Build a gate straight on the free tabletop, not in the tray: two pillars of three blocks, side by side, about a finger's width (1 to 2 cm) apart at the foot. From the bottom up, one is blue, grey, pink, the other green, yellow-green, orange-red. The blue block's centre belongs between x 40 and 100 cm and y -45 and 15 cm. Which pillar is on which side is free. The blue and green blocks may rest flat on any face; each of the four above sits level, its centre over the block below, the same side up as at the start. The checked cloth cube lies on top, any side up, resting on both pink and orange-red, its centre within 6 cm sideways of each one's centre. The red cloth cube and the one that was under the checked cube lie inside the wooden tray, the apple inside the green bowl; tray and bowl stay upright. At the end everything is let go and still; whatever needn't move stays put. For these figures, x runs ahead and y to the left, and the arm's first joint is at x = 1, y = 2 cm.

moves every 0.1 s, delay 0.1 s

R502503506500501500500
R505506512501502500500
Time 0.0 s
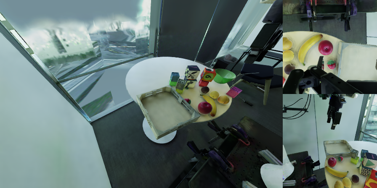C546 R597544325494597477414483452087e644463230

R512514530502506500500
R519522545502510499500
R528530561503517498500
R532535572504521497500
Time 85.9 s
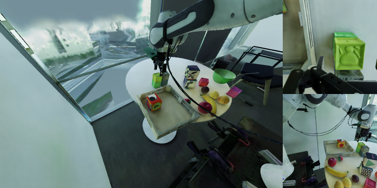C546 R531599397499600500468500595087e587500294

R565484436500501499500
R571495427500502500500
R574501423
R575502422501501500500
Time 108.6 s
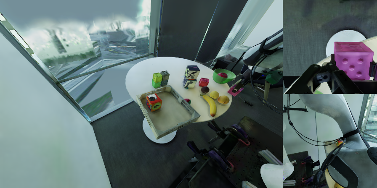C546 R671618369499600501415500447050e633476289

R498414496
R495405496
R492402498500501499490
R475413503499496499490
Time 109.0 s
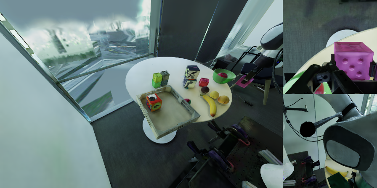C546 R671596369499600501416500446050e635468275

R459426509499492499490
R438452516499487498490
R425474522499483497490
R418492525498479496490
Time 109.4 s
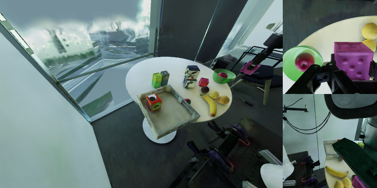C546 R658573372496600502422498437050e636464262

R416502527498477495490
R418505529498474495490
R420506531499472496490
R420506533499470496490
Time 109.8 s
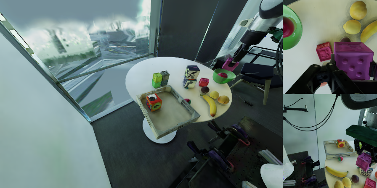C546 R630572378498600502440500420050e631464264

R418506534499469497490
R416506535498468498490
R415507536498468498490
R414508537498469498490
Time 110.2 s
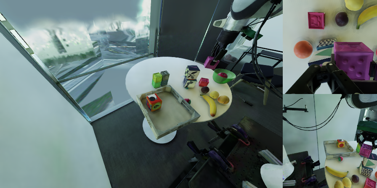C546 R605572384498600502469501405050e624467271

R413508538499469498490
R412509538499471498490
R411509538499472498490
R411513539499474498490
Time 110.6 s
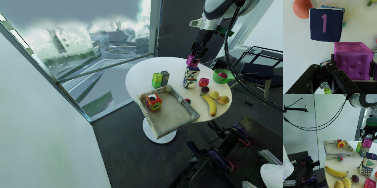C546 R579572392498600501500501400050e614474281

R410517539499475498490
R420532536499479498490
R429546534499482498490
R452558527499488498490
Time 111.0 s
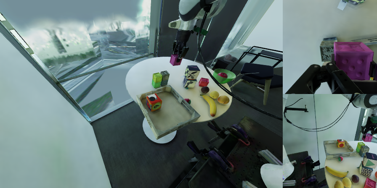C546 R554575399498600501524501403050e605484292

R472563521499493498490
R486553516500497498490
R492541514
R493526511
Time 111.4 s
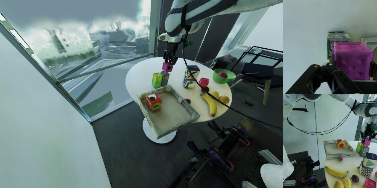C546 R546590403500600499532499405050e599495299

R493517510
R494511509
R494509508
R494509508
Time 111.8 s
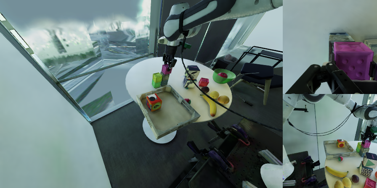C546 R546594403500600499532499405050e598497301

R494510507
R494510507
R494510507
R495509506
R495507505
R497504503
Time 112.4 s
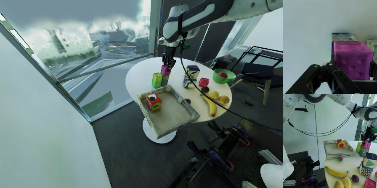C546 R545596405500600500532500405050e597498301

R498500501
hold
hold
R502499499
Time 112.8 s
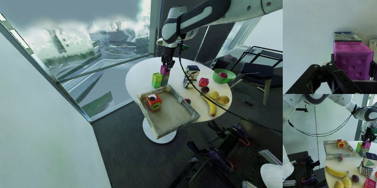C546 R544596405500600500533500405050e597499302

R502499499
R502500499
R501500499
R501500498
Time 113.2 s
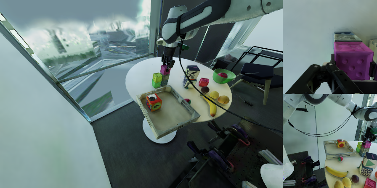C546 R544596406500600501532501405050e597499302

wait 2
R501500498499500500530
R501500498499500500530
R501500498499500500530
R501500498499500500522
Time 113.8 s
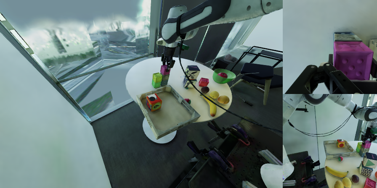C546 R544596406500600500532501405063e597499302

R501500499499500500513
hold
hold
hold
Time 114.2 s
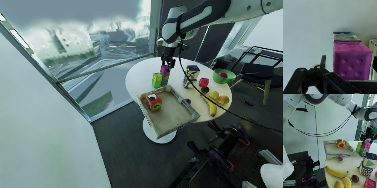C546 R545596405500600500532500405080e597499302

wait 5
R500492500
R500485500
R500475500
R501466499
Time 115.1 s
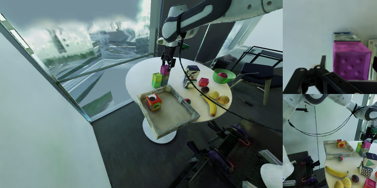C546 R545595406500600500532500405080e597499302

R513460497500502500500
R525458496501504500500
R551466494500508499500
R573475490500512499500
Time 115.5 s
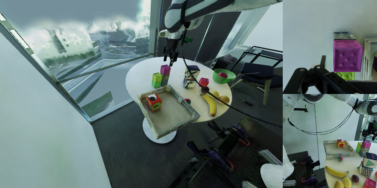C546 R548584407499600500530500405080e599495300

R590488485499516499500
R597497481500519500500
R596502479501522501500
R593504477501524501500
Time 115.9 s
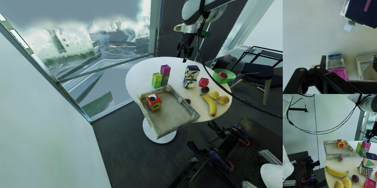C546 R573579407501600499517499401080e608487296

R590504476501525501500
R588504477502525501500
R585509479502525501500
R584514480503525501500
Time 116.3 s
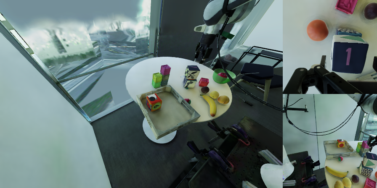C546 R603580404501600498494498400080e616480292

R571532482503523501500
R558549484503522501500
R533564487502519501500
R515573490502516500500
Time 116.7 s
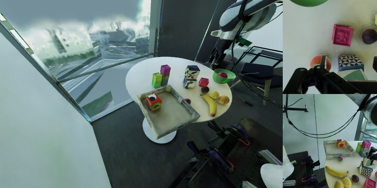C546 R626588400500600498473498404080e622478291

R502563495502512499500
R497550498502509499500
R496529500502506499500
R496513501502504499500
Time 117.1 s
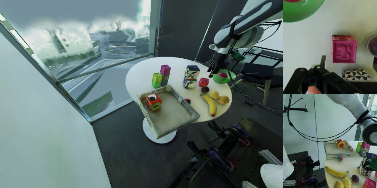C546 R629606398500600498463498407080e621482296

R497503501502503500500
R497499501503503500500
R497499501503503500500
R498499501502503500500
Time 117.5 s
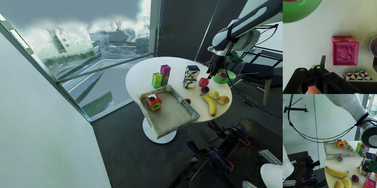C546 R629608398500600498462498408080e621483297

R498500499
R498500497
R499500497
R500500496
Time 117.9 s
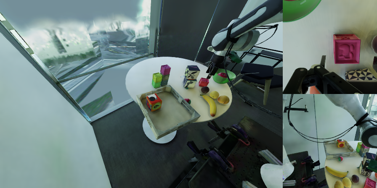C546 R628608399500600500460499408080e621483297

R501499497
R501498497
R501498498
hold
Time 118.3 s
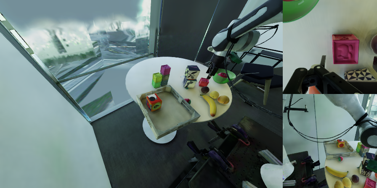C546 R628608398499600500459499409080e621483297

hold
hold
hold
hold
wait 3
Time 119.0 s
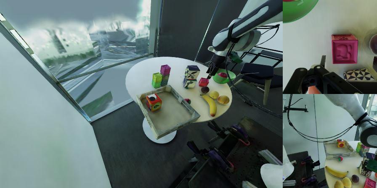C546 R628608398499600500459499409080e621482296

R501510501500498499500
R500519502500497499500
R500534502500496499500
R501546503500496500500
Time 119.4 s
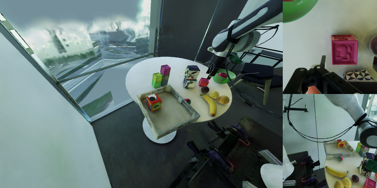C546 R628610398500600500460500408080e621483297

R502547503500496500500
R502543504
R501529505
R500516506
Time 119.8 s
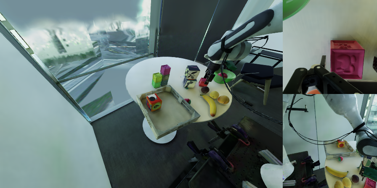C546 R628622397501600499462500407080e620487301

R499507507
R498503507
R499502507
R499503506
